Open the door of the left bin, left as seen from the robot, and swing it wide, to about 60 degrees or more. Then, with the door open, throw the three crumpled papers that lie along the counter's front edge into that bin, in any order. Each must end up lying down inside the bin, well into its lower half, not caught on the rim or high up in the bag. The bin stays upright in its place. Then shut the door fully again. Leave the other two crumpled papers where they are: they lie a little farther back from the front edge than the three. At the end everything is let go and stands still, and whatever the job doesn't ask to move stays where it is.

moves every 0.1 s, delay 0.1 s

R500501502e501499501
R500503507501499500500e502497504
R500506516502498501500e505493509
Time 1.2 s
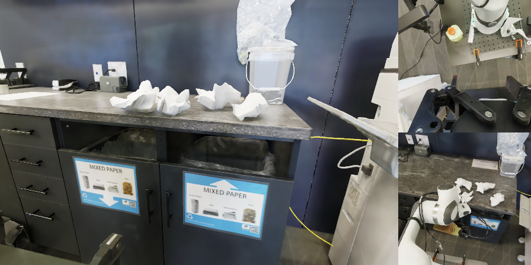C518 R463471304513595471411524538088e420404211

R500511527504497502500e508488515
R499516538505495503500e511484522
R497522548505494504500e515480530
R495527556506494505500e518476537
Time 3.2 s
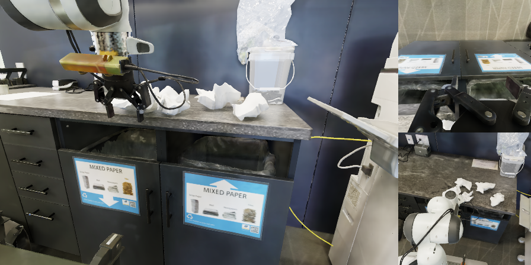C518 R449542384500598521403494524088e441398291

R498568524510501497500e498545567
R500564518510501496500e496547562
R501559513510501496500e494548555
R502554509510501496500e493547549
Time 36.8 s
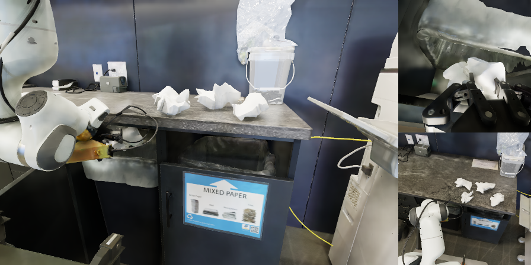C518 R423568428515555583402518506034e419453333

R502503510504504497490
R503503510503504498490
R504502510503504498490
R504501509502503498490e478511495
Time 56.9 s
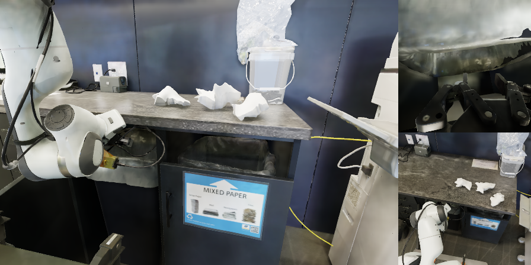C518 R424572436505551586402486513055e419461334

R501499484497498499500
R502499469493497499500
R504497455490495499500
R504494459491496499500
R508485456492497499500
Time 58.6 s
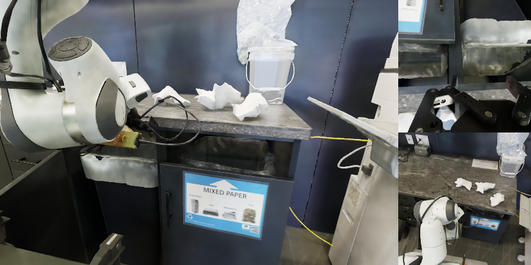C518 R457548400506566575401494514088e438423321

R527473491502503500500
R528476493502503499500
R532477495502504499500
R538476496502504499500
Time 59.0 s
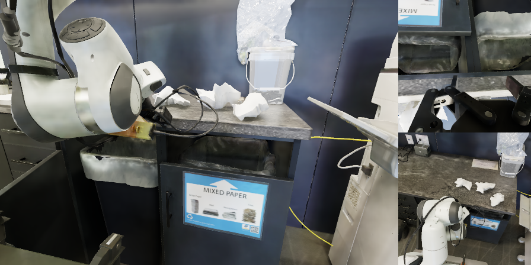C518 R467542397510564576402494518088e443418317

R532479497502503499500e521486485
R535479498502503499500
R537479499502504499500
R540479500502504498500
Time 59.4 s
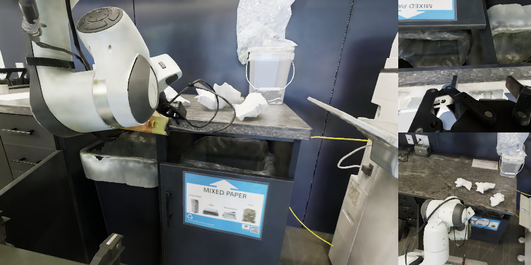C518 R478538396514563577403494522088e448416315

R532481502502503498500
R534482503502502497500
R538482505502503497500
R544481505502503497500
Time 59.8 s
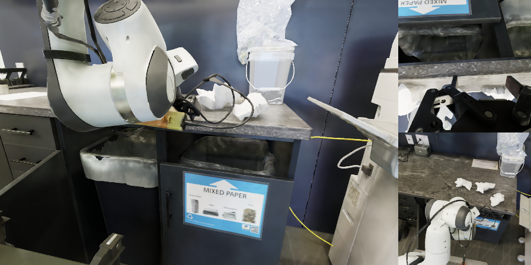C518 R489534395518562577404495526088e453414312

R536483505502503498500e519494488
R538483505502503498500
R539483504502503498500
R543482504502503497500
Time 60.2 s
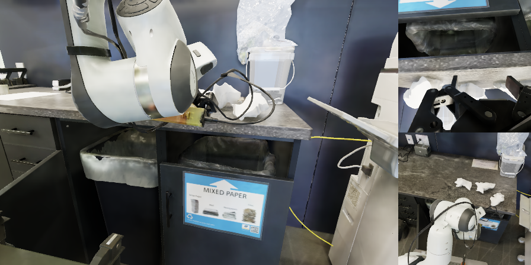C518 R501531394522561576405496531088e458413309

R534485505502502498500
R536485504503503498500
R538485503503503498500
R542485503502503498500
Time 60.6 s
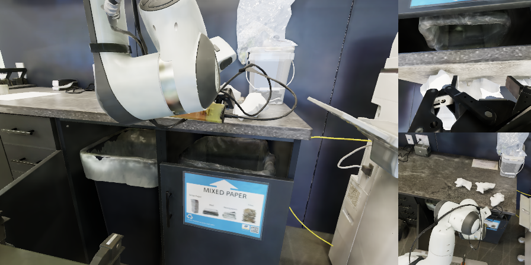C518 R512528393526559576406498534088e463413307

R536487503502503498500
R534488503502502498500
R528490504502502498500e515501493
R525491504e514501493
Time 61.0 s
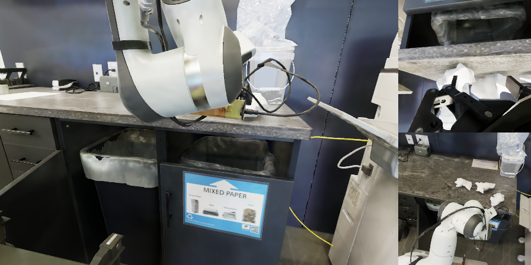C518 R524525391530558576407499538088e467413305

R522492504502501498500
R518492505
R514494506
R511495507
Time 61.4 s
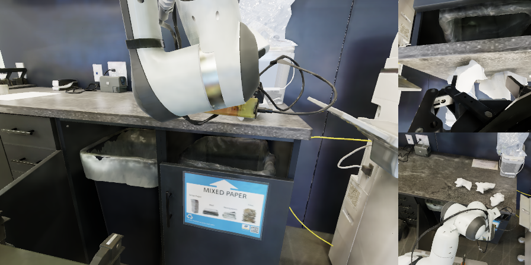C518 R529524390532557576408499539088e469413303

R510495507501500499500
R511496507
R510496507
R508496507502500499500
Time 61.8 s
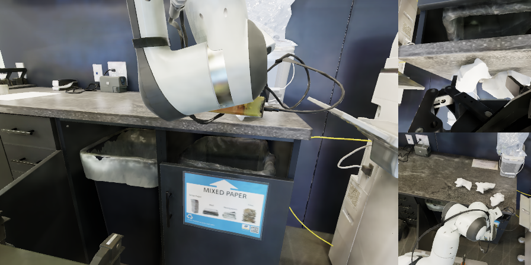C518 R531524389532557575408500540088e470413303

R506496508
R504497508e507502498
R502498508e507502498
R503498508
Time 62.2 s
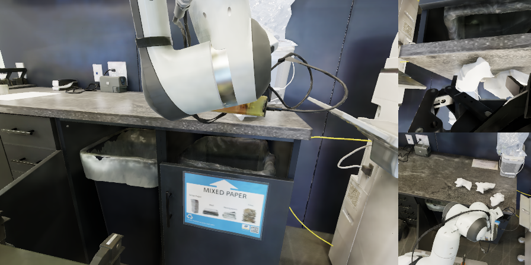C518 R532523389532557575408499540088e471413302

R503497507
R503498506
R503499505
R502500503
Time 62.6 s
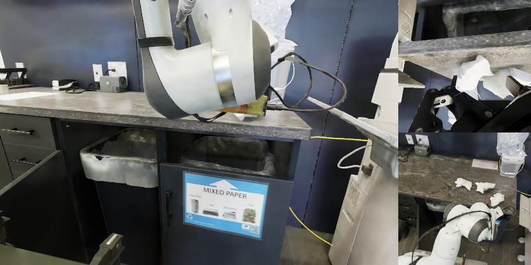C518 R532522391532556576408499539088e472413302

R502501501
hold
hold
hold
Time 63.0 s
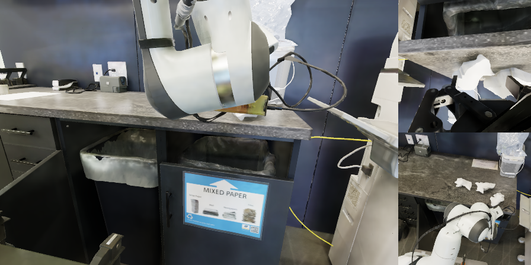C518 R533523391533556576408500539088e472413302

hold
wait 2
R504508512
R508516523
R509518525
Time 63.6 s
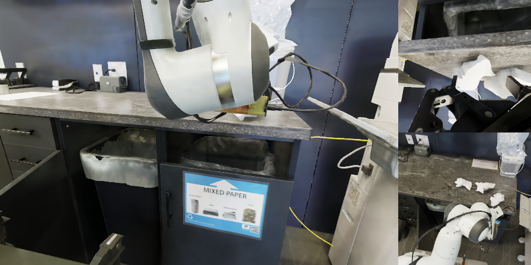C518 R534524393533556576408500540088e473415303

R512523531
R514526534
R514524533
R513522530
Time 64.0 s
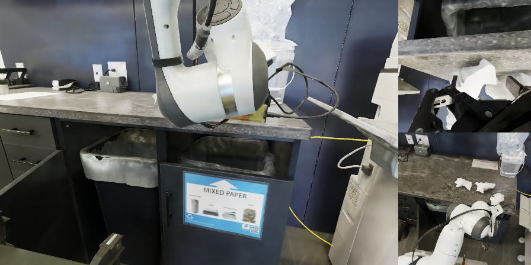C518 R537530401533556576408501539088e475421308

R509515521
R506509512
R503504506501501502460
R502501503501502502460
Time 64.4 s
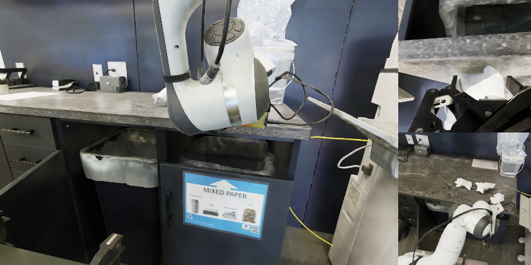C518 R539534406533556576408502539080e477426311

R500500502500501502460
R499500502500501502460
R499500502500501502460
R499500501500500501460
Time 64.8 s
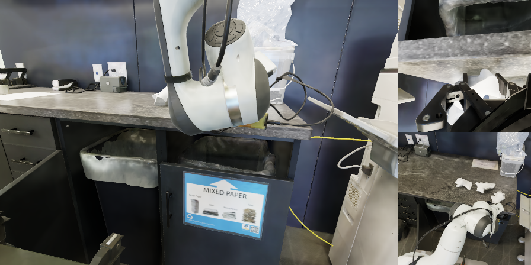C518 R540534406533556576408500540045e477427311

R499501500500500501460
R499501500500500500460
R498501500500500500460
R498501500499499500460
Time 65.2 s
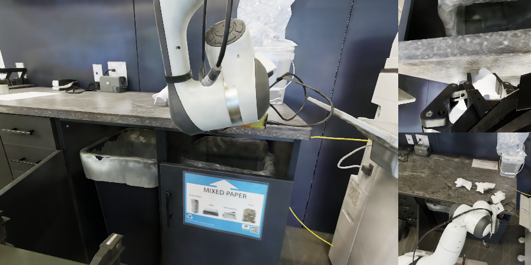C518 R540534406533556576409500540042e477427311

Re502499498
hold
hold
hold
R499490497
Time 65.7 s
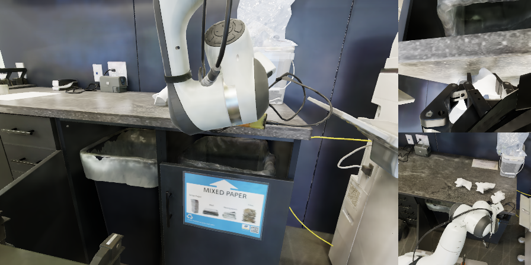C518 R539534407533556576408499540042e477426311

R498480495
R492470485
R486462474
R485469473
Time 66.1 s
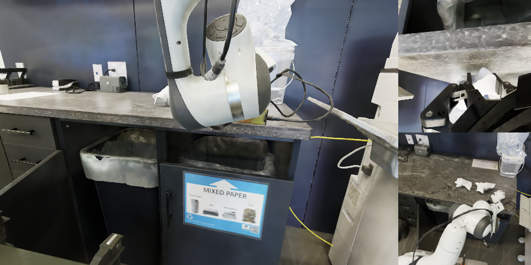C518 R539529406533555577408500539042e476424309

R488478475
R492487481
R495493485
R497495488
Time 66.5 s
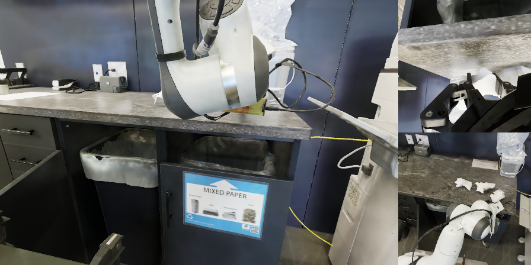C518 R536525403532556577408499539042e474418306

R498495489
R499495491
R499495494
R499496497
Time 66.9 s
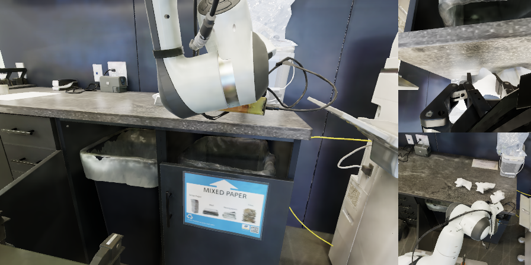C518 R536524400533556576408500540042e474417305

hold
hold
R500502502
R500502502
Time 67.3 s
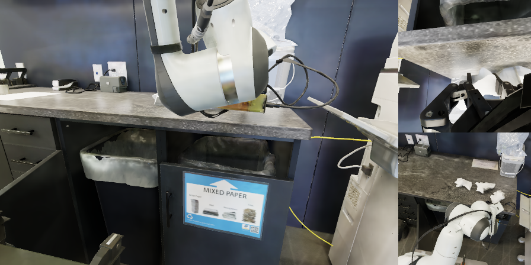C518 R535523400533556576408500539042e473416304

R500502502
R500501502
R500501502
R501501502
R501501502
R502501502
R502501502
R502501502
R501501502
R501501502
R501501502
R501501502
R486500504501497500490
R471498505501493499490
R458496506501490499490
R461495503501490499490
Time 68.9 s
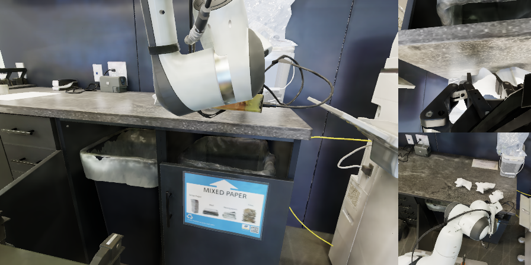C518 R530524402530557577407501536042e472416305

R457493500501490499490
R454490498501489499490
R447488498502487499490
R455487496502489499490
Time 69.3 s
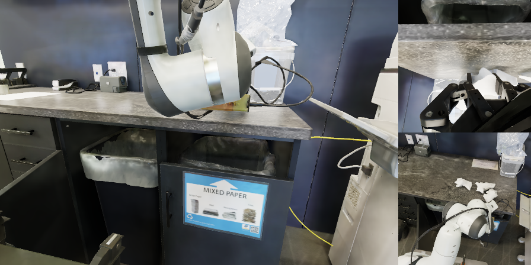C518 R519525405522557579403502526042e470416306

R454486493502489499490
R452486492502489499490
R447486491501487499490
R455486491501490500490e496485485
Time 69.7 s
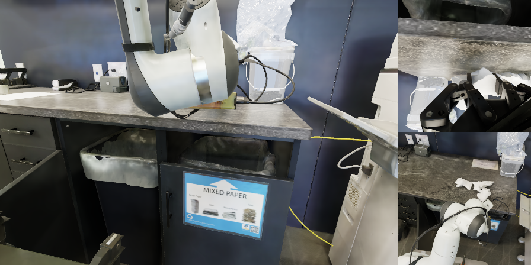C518 R507524406514557581401503515042e468414306

R454486490502489500490e497485484
R452485489502488499490
R449486487502487499490
R459486487502490499490
